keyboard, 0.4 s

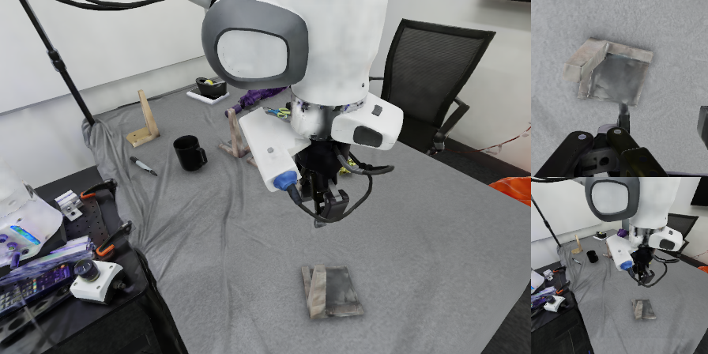R 60 358 304, -2 100 1, -26 -2 97, 55. Camera 611, -4 68 74, 100 6 0

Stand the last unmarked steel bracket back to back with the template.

> d1 f48 s51 e5
